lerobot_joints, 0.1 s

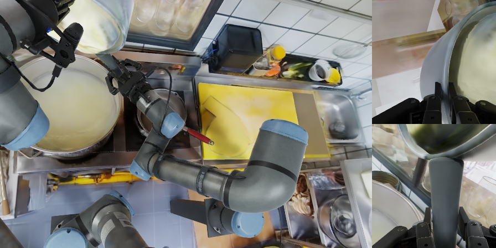R joints -32 -116 -113 38 70 -17, 561 181 315, 77 60 -19, 63 -70 34, 34. L joints -56 -71 -101 -51 34 138, 551 248 614, 80 -46 -38, -22 36 -90, 10. Camera 147 190 1036, 26 -32 -91, -9 -95 31
{"right_j1.pos": -31.6, "right_j2.pos": -116.4, "right_j3.pos": -113.1, "right_j4.pos": 38.2, "right_j5.pos": 70.0, "right_j6.pos": -16.9, "right_grip.pos": 39, "left_j1.pos": -56.2, "left_j2.pos": -70.7, "left_j3.pos": -101.1, "left_j4.pos": -50.8, "left_j5.pos": 34.0, "left_j6.pos": 138.2, "left_grip.pos": 11}

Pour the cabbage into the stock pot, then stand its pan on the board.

{"right_j1.pos": -32.7, "right_j2.pos": -117.3, "right_j3.pos": -112.3, "right_j4.pos": 39.3, "right_j5.pos": 71.6, "right_j6.pos": -19.1, "right_grip.pos": 0, "left_j1.pos": -55.2, "left_j2.pos": -69.5, "left_j3.pos": -102.9, "left_j4.pos": -48.0, "left_j5.pos": 33.0, "left_j6.pos": 136.7, "left_grip.pos": 0}
